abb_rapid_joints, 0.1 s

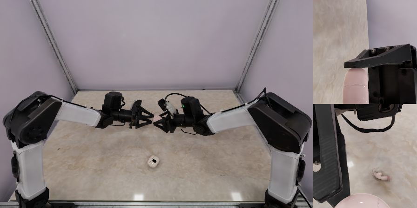R joints 40 111 59 27 -25 -4, 354 -11 118, 36 85 -39, 90 -43 -10, 49. L joints -32 114 63 27 51 -66, 349 29 134, 8 -96 -26, -4 -27 96, 39. Camera -153 -16 674, 75 2 -67, 1 -100 -2
T_ROB_R: MoveAbsJ [39.8,111.1,59.1,27.3,-24.5,-4.5], vmax, fine, tool0;
T_ROB_R: g_MoveTo 49.1;
T_ROB_L: MoveAbsJ [-31.7,114.4,62.7,27.0,50.7,-66.4], vmax, fine, tool0;
T_ROB_L: g_MoveTo 39.3;

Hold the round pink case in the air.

T_ROB_R: MoveAbsJ [39.9,111.4,59.1,27.0,-24.1,-4.4], vmax, fine, tool0;
T_ROB_R: g_MoveTo 5.8;
T_ROB_L: MoveAbsJ [-33.2,117.6,64.1,28.9,49.1,-68.0], vmax, fine, tool0;
T_ROB_L: g_MoveTo 38.1;
